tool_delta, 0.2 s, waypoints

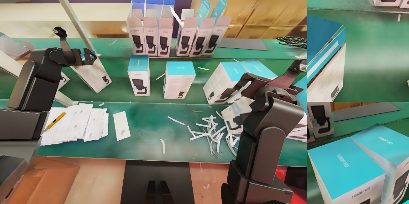R 390 273 248, 47 26 85, 88 -1 -48, 99. L -348 308 444, 14 57 81, 99 -11 -10, 99. Base. Camera 600, -1 86 50, 100 1 0

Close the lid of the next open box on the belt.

R500500500500500500501 L514486505499503502501 B500500500
